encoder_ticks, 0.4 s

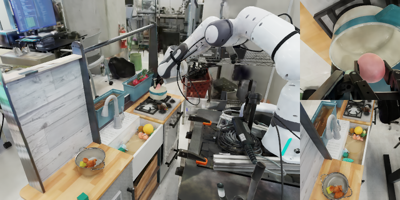R joints -41 70 3 -70 0 169 -6, 658 -524 113, 39 -29 -87, 58 82 -1, 39. Camera 256 766 715, 30 -83 -47, -94 -33 0
1582,2841,2084,1254,2051,3973,1984,39

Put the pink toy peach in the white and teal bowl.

1580,2915,2088,1360,2052,3943,1977,0
